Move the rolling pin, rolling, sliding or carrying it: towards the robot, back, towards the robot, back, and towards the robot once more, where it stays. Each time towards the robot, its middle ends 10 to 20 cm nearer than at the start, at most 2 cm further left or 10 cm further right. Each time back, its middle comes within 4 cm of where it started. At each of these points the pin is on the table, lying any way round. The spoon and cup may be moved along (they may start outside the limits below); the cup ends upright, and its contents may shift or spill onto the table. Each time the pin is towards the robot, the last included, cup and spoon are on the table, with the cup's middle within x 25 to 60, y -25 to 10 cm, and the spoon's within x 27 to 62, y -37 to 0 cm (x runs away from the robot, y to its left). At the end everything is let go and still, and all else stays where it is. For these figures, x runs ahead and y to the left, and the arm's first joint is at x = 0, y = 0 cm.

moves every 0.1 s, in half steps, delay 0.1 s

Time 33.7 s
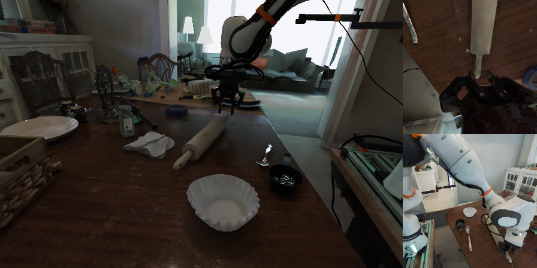C524 R527570458501600500409501541050e604438396

R497544498
R497544498
R497534501
R499526504
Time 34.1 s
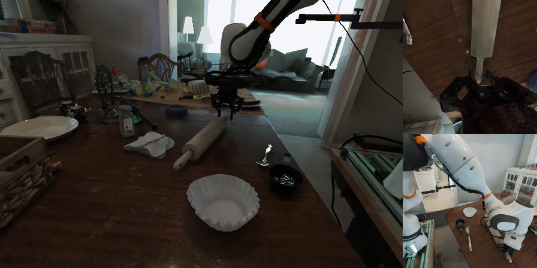C524 R527576457500600498409501541050e602440398

R499520504
R501518506
R501514506503502499487
R503508507503502499487
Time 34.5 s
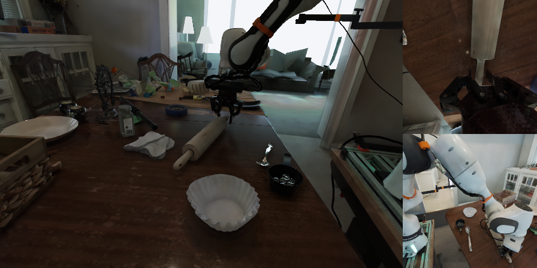C524 R526578457500600498409501541049e601441399

R503504507503502499489
R504500505
R504500505
R504500505
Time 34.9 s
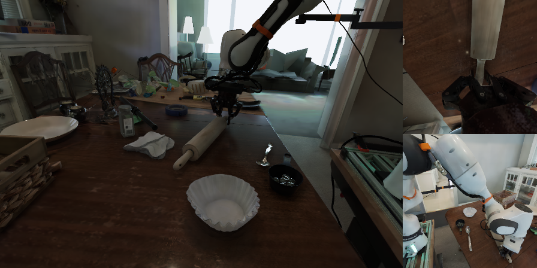C524 R526579457500600498409500541036e601442400

R503500502
hold
hold
hold
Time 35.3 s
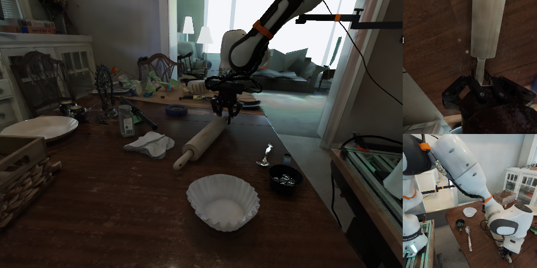C524 R527579458500600499409500541036e601442400

hold
R499500497501502498463
R499500497501500498463
R501500498500500500465
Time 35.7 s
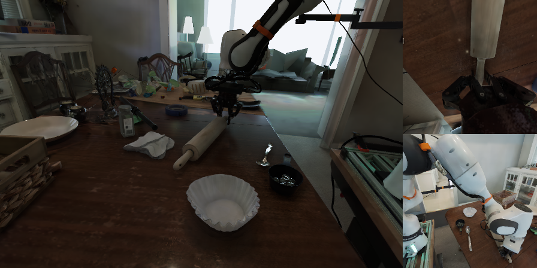C524 R526579458500600499409501542025e601442399

R501500498498500499475
R501500498498500499477
R501500498498500499477
R501500498498500499477
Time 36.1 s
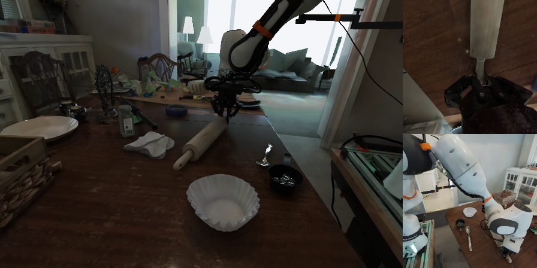C524 R526579458500600499409500542023e601442399

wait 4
R501492498
R501484498
R500484500
R500484500
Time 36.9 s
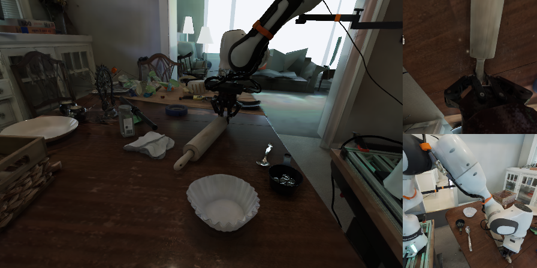C524 R527579457501600499409501542023e601442399

R497484501
R497484501
R497484501
R497484501
R497484501
